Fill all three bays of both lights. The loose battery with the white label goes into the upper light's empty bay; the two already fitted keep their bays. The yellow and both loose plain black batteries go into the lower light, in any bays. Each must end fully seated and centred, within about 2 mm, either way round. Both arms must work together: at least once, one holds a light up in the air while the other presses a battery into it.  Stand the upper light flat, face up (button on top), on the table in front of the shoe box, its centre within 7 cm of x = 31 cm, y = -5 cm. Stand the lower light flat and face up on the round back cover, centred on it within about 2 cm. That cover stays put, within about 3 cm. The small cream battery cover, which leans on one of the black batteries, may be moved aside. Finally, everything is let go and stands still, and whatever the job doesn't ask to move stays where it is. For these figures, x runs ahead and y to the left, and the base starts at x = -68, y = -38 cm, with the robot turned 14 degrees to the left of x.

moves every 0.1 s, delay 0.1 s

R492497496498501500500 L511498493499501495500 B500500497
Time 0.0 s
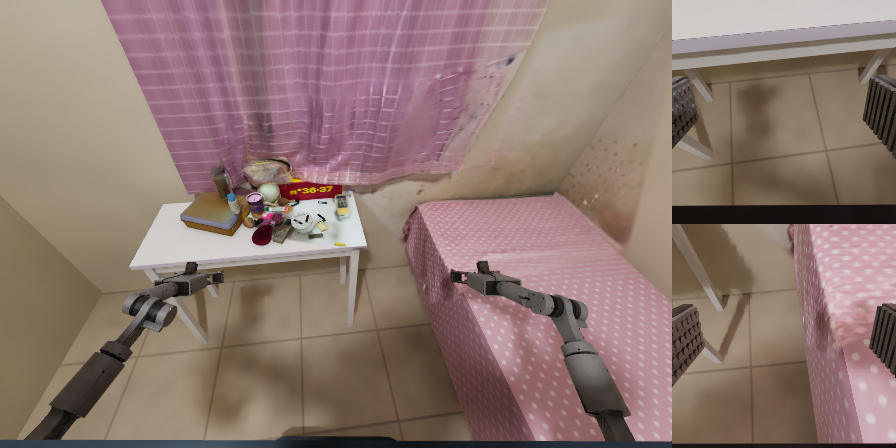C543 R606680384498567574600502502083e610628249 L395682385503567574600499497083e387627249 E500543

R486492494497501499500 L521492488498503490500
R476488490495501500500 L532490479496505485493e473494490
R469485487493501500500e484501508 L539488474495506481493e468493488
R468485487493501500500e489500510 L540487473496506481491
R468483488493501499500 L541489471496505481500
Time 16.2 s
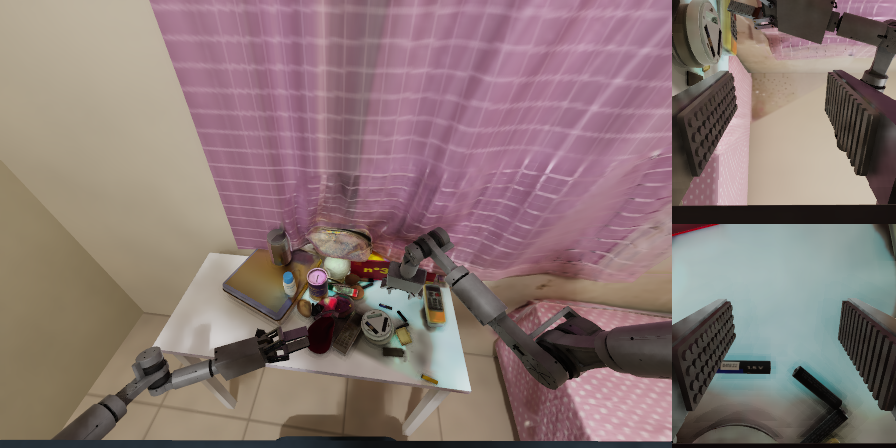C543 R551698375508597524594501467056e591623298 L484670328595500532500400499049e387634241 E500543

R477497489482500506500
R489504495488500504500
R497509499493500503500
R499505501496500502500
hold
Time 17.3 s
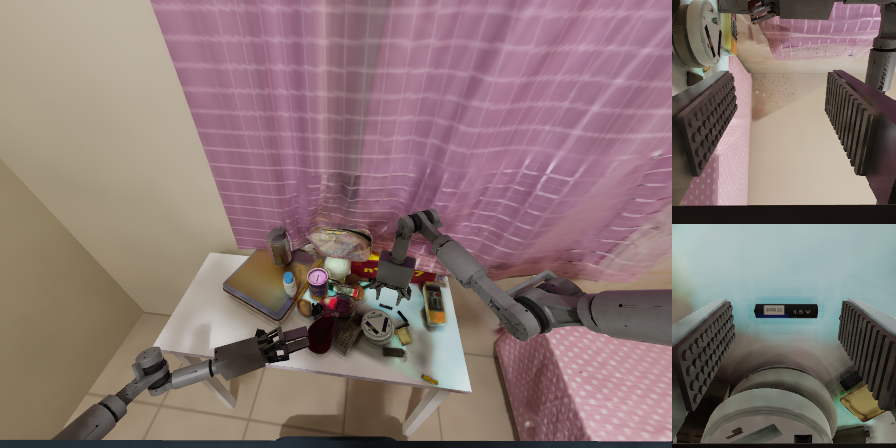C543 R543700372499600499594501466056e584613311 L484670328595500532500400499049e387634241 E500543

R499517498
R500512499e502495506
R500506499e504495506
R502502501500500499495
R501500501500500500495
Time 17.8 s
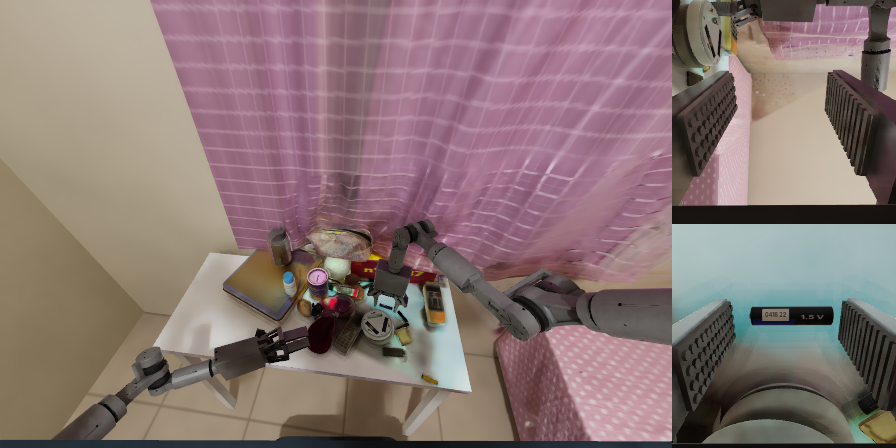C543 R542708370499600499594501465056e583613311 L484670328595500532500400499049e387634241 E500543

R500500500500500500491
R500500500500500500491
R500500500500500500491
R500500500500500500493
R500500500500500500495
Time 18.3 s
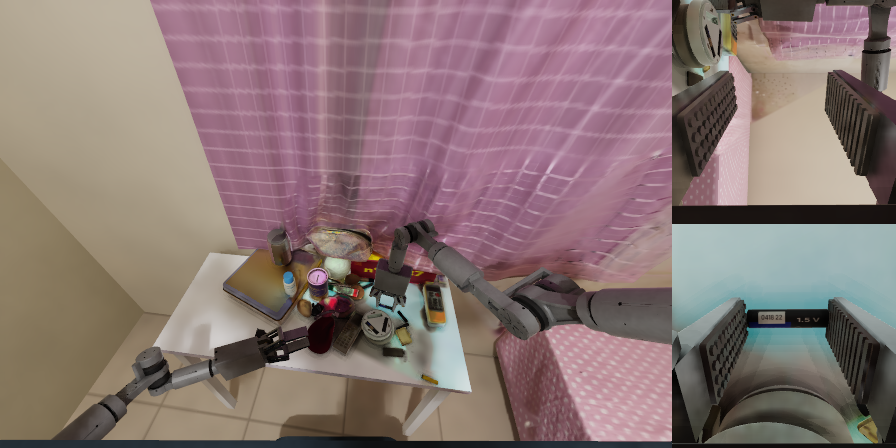C543 R542708371499600499594501465043e584613312 L484670328595500532500400499049e387634241 E500543

R500500500500500500495
R500500500500500500506
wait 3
R500489499500499500500
R499479499
R497471496500490500500
R494466493500482501500
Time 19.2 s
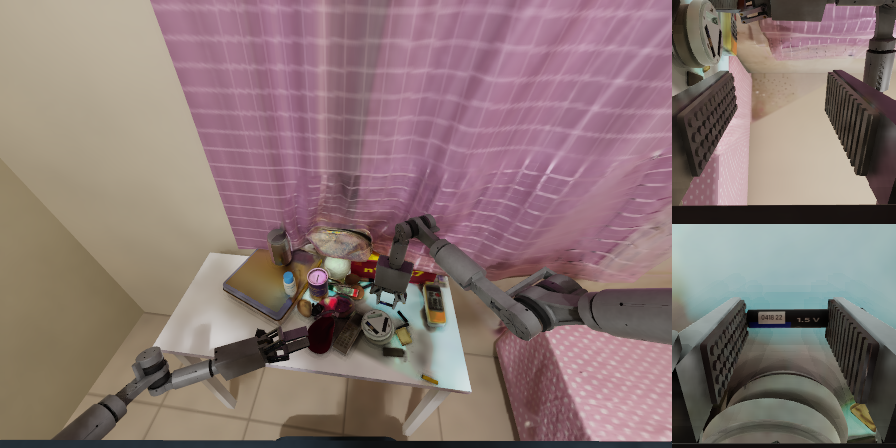C543 R542702370499600499595501469043e585613312 L484670328595500532500400499049e387634241 E500543

R491472488500479501500
R488478485501476502500
R484486478501475502500e512501500
R482493475500475501500e508500500
R488503482500485500500
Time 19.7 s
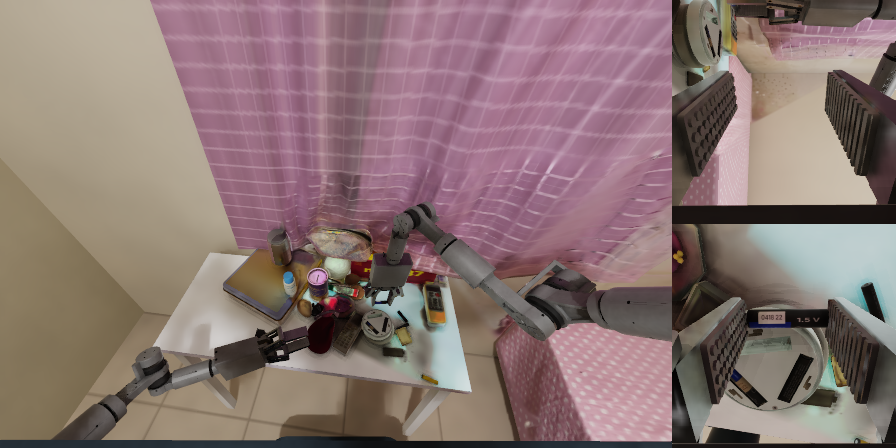C543 R536689364496600500600504506043e590614312 L484670328595500532500400499049e387634241 E500543

R493510491
R497509495
R498506496
R499503498
hold
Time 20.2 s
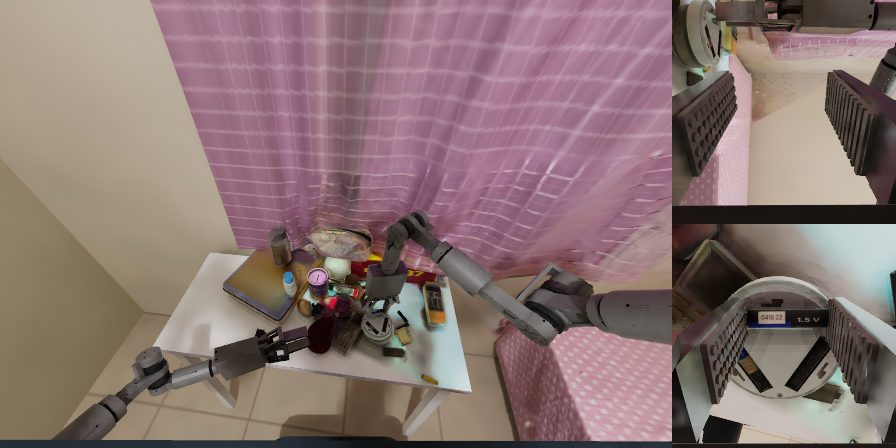C543 R533692357496600499598504520043e590615310 L484670328595500532500400499049e387634241 E500543

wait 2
R498503498501501498504
R496506496502502497500
R495505495
R497503497
R499502499500500500514
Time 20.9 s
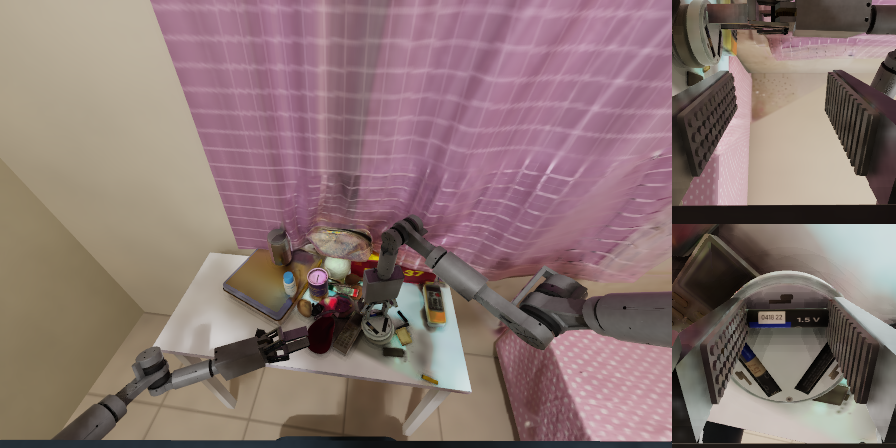C543 R531694356499600500598501518043e588615309 L484670328595500532500400499049e387634241 E500543

R499501500500500500509e503498503
R500500500500500500506e503497503
hold
hold
hold
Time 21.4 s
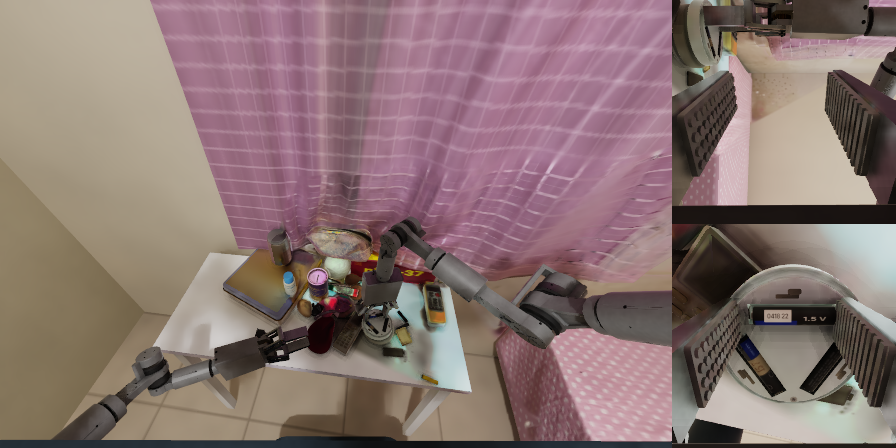C543 R531695355499600500598501518051e589615309 L484670328595500532500400499049e387634241 E500543

R500495500
R500490500
R500493500501500500484
R500497500501500500484
R500499500500500500487e503496505
Re502496505
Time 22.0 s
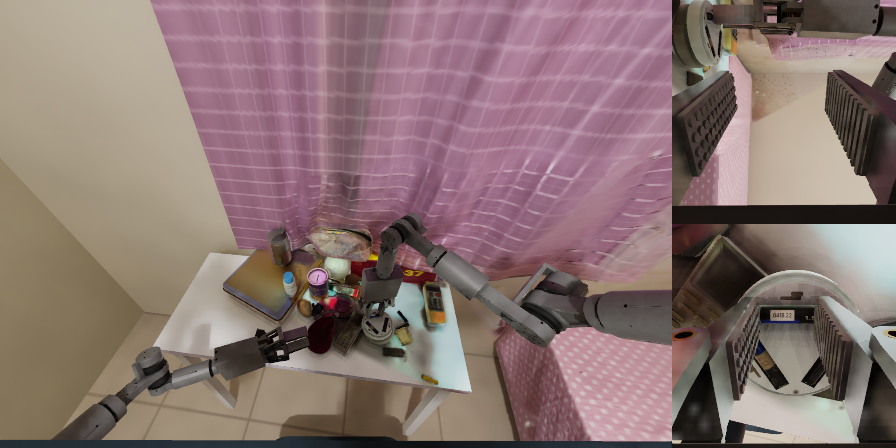C543 R530692355499600501598501518030e589615310 L484670328595500532500400499049e387634241 E500543

hold
hold
hold
R500502500
R500505500
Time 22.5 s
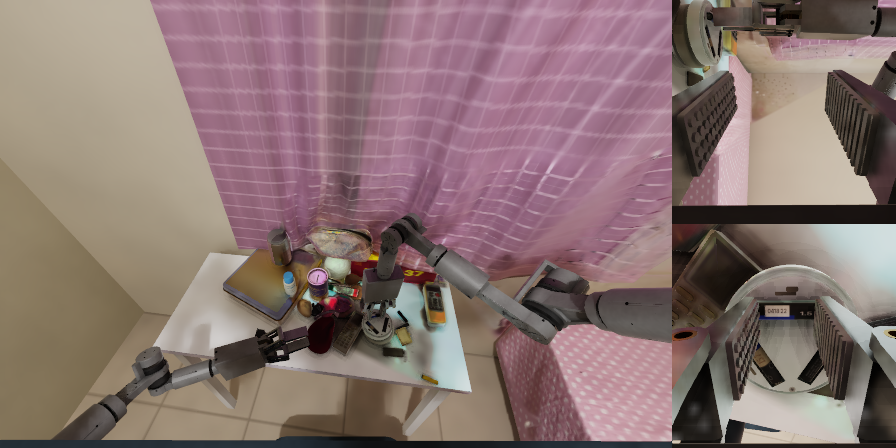C543 R531693355499600501598501518030e590614311 L484670328595500532500400499049e387634241 E500543

R500505500
R500505500
R500506500
R500506500
R500504500e503496505
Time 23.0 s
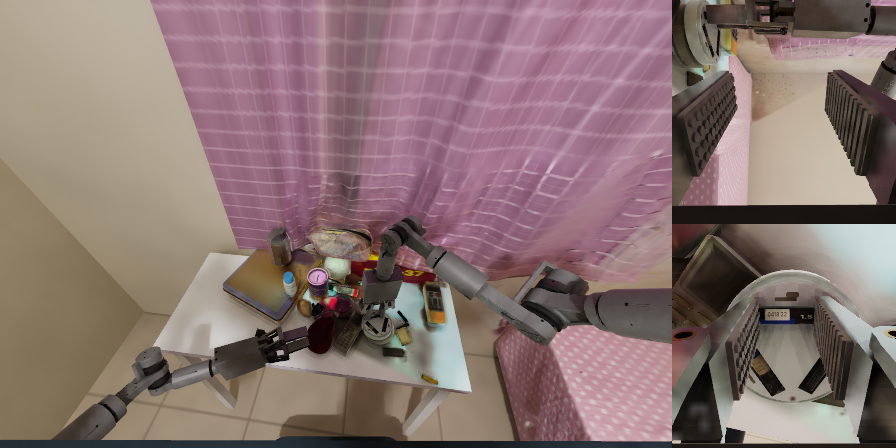C543 R531695356499600501598501517030e589614310 L484670328595500532500400499049e387634241 E500543

Re503496505
hold
hold
hold
R501497499500500500517
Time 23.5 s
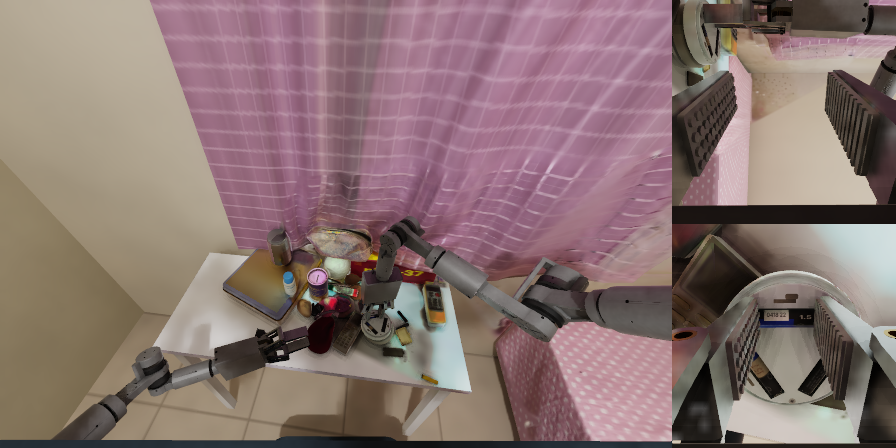C543 R530696356499600501598501518030e590614311 L484670328595500532500400499049e387634241 E500543

R501495499500499500517
R504496490499496500540
R508497480499493500537
R512501471499489500527
R515504463499487499510
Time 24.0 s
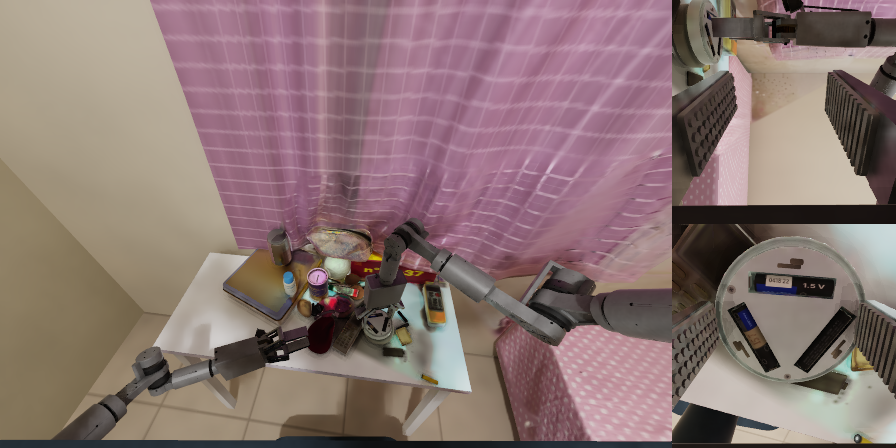C543 R532694350498600500597501526075e594615310 L484670328595500532500400499049e387634241 E500543

R513516470499490499500
R508525480499493500500
R505520491499497500500
R501513499
R499507503
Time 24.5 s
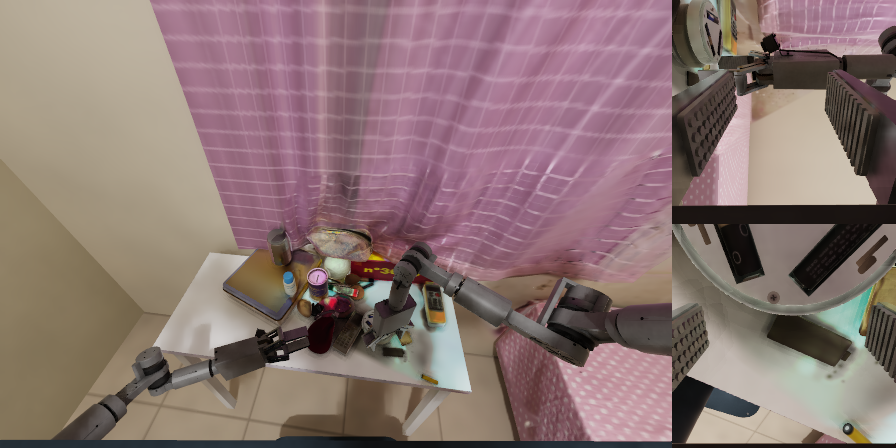C543 R538703339500600498592501539079e601620304 L484670328595500532500400499049e387634241 E500543

R498502504
R499500502
hold
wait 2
R498499504
R497499506500501500500
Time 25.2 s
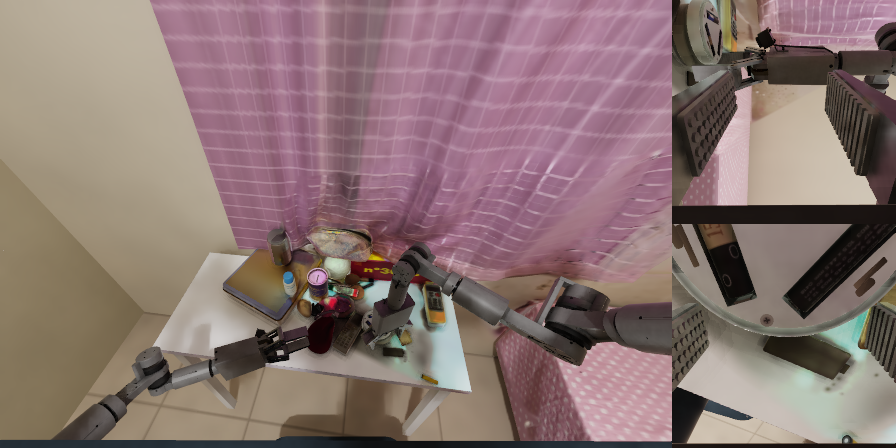C543 R537704340500600498592501539079e600619304 L484670328595500532500400499049e387634241 E500543

R497498506
R497499504500501500500
R498499503
R499499503
R499500504
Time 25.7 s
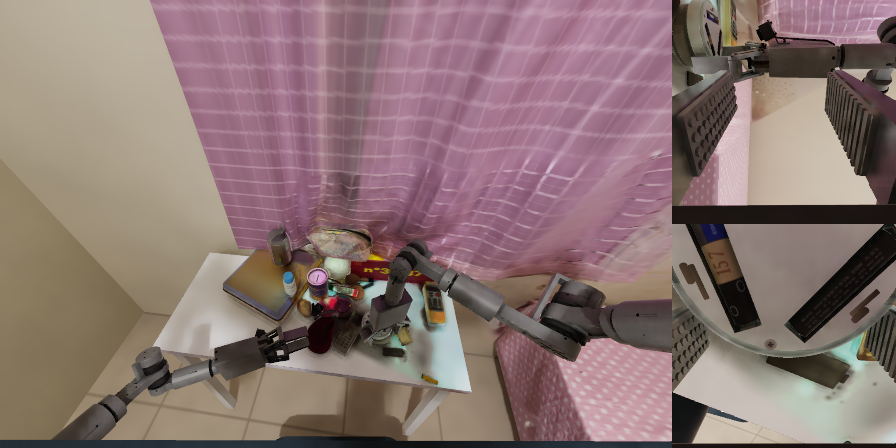C543 R536703342500600498593501537079e598619306 L484670328595500532500400499049e387634241 E500543

R498500503
R498500502500500500491
R499500502500500500491
R500500502500500500488
R500500501500500500491
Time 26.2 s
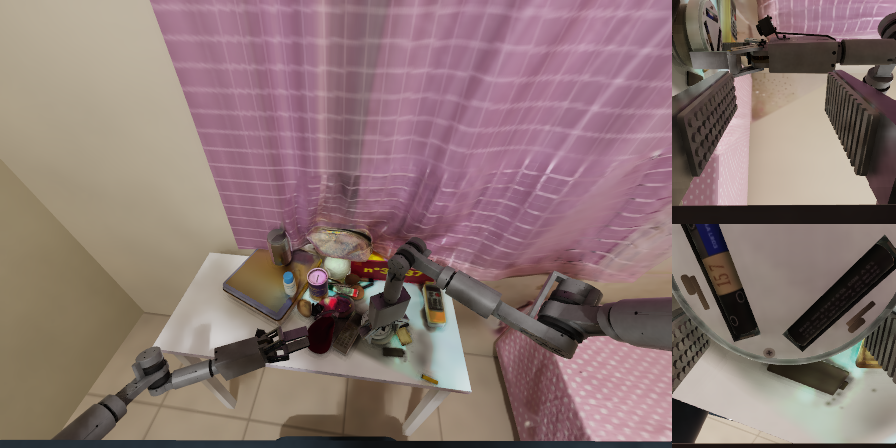C543 R535703344500600498593501537078e597618306 L484670328595500532500400499049e387634241 E500543

R500500500500500500491
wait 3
R500491500
R500482500
R497472497500498500490 L508504502
R495466492500497500490 L516508505e503501513
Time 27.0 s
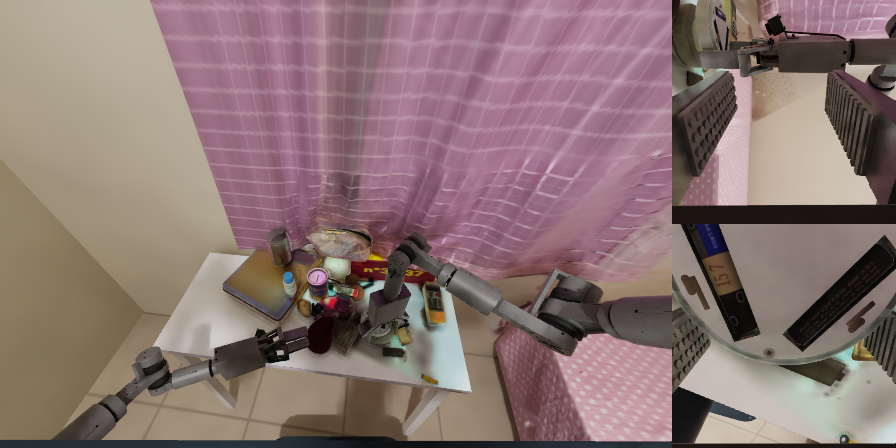C543 R535700344500600498593501538078e597617307 L484670328595500532500400499049e387634241 E500543

R486465485501493500490 L527510509e509503520
R481469479500490500490 L533514510
R480476481500491500490 L529510510
R480482484500491501490 L526504509
R485490490500494501490 L517501505
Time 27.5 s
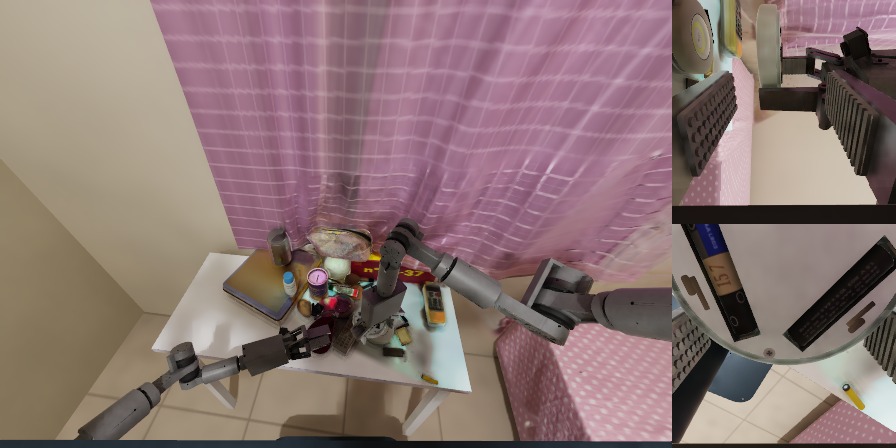C543 R527683335500600498587501550078e594615310 L498676333595500532500400499049e395635251 E500543

R489495495500497500490 L511499503e497499510
R494498498 L505500502e494499508
R498500500 L503501497
L500500500
hold
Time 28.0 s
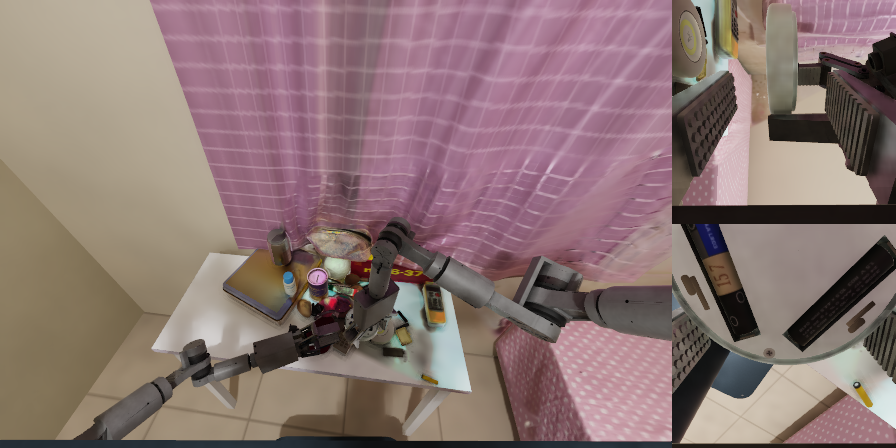C543 R523681333500600497584502554078e591614311 L503676334595499532499400499049e397635255 E500543

hold
L507499506
L515499512
L516499510
L514498506
L510499503e499499510
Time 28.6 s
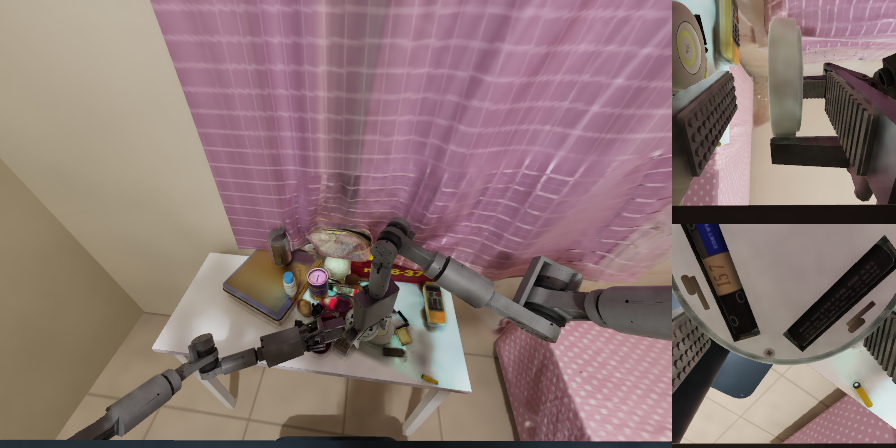C543 R523681333500600497584502554078e591614311 L507677338595500532500400499049e399635259 E500543

L506499502e495498509
L504500499500501500460
L500500500500500500460
L500500500500500500463
L500500500500500500481
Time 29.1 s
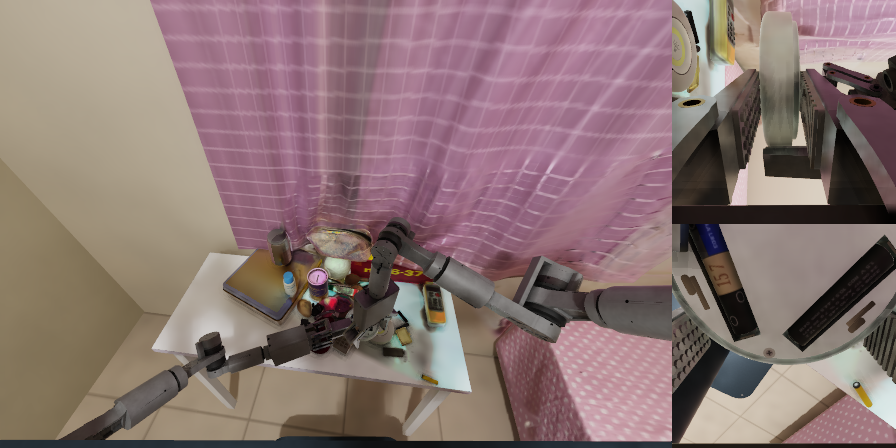C543 R523681333500600497584502554078e591614311 L510676338595499532499400499021e400635261 E500543

L500500500500500500481
L500500500500500500481
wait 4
R500499500500500500514
hold
hold
hold
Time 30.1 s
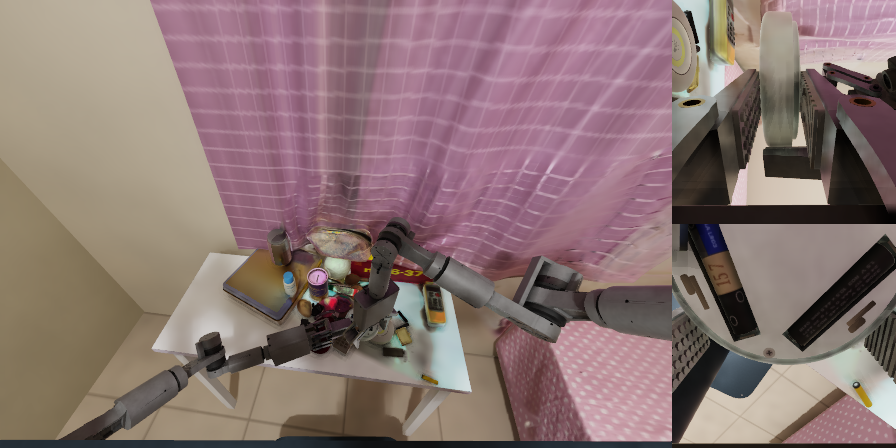C543 R523681333500600497584501554079e591614311 L510676338595499532499400499021e400635261 E500543

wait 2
R502501497
R505502494
R506482491
R506462490
R499470502501495501500 L500499500487500496490e491498506
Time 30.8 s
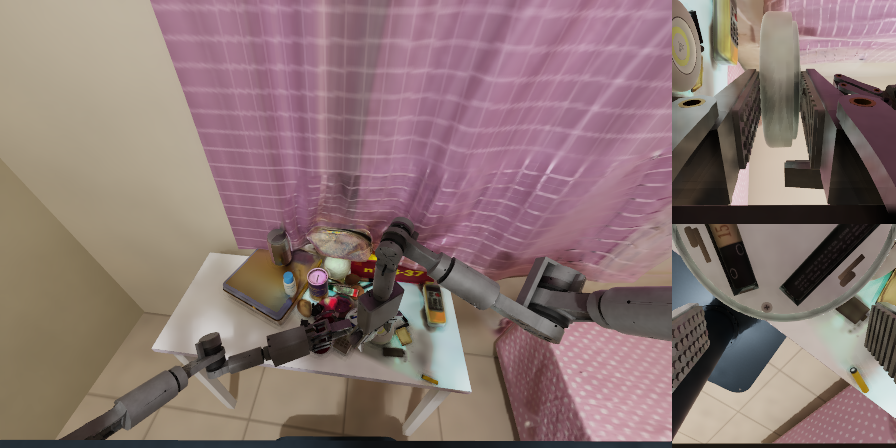C543 R526676329501600497584501554079e592614311 L510677338595500532500400500021e399635262 E500543

R496486513501491500500 L500499500474500491490e488498509
R497493511500494500500 L500501498462501487490
R497495507500496500500 L501501499451501484490
R499498503 L500500500449501483490
L500500499449500483490
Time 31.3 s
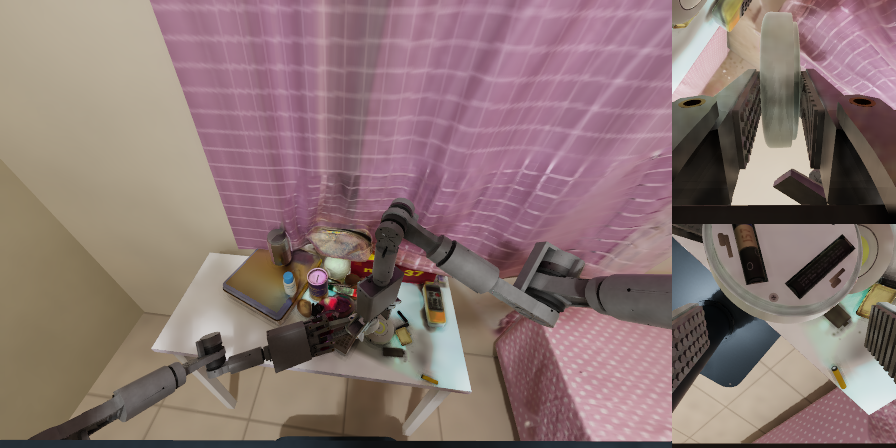C543 R524669333500600498578501562079e591610316 L510676338595499533478425562021e395634266 E500543

Re502496504 L500501499450500484490
Re502495505 L500501499450501483490
L500500500449501483490
L500501500449501483490e501500500
L500500499450501483490e504501496
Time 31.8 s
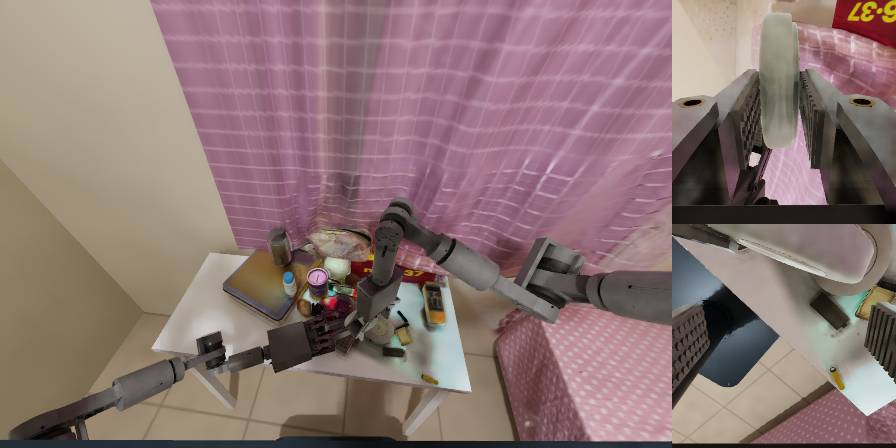C543 R524669333500600498578501563079e591609317 L510677339595500532468521593020e391633271 E500543

L499499503449499483490
L500500500449500483490
L500501499449501483490
L499500500458500486490e502501496
L500500499467500489490e505503491
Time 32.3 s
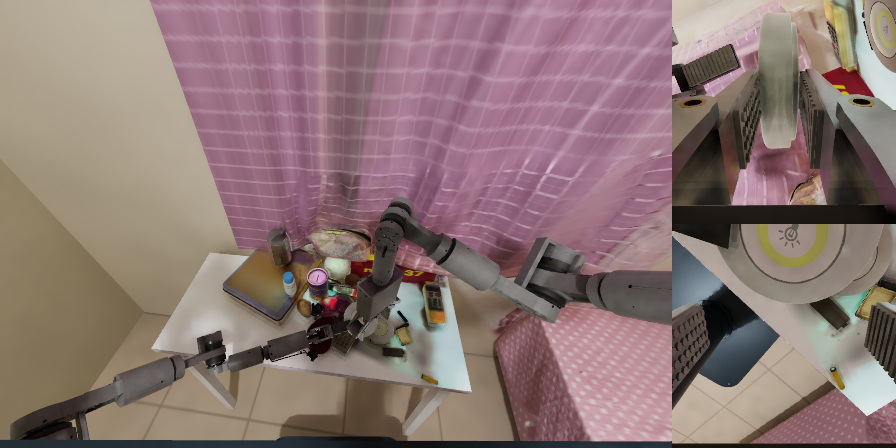C543 R524669333500600498578501563079e591608317 L510677339595500533489595531020e390632272 E500543

L499500501478500492490
L501499500487500495490
L500500501493500498490
Le503501495
Le503502494
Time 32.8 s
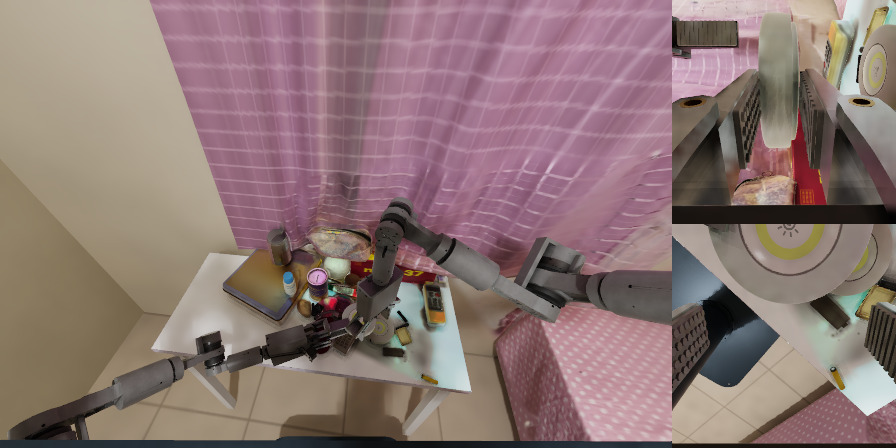C543 R524669333500600498578501563079e591608317 L509678339594501533500600500020e391632271 E500543

hold
hold
hold
hold
hold
